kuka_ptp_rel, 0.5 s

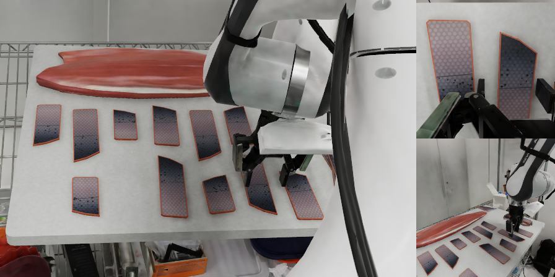R joints -3 37 -6 -119 9 155 -18, 563 -98 51, -1 1 -100, -2 100 1, 62. Camera -126 180 744, 74 -18 -64, -13 -98 13

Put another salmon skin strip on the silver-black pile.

PTP_REL {A1 0.13, A2 1.19, A3 0.42, A4 -0.10, A5 0.13, A6 1.31, A7 0.34}
GRIP(62.0)
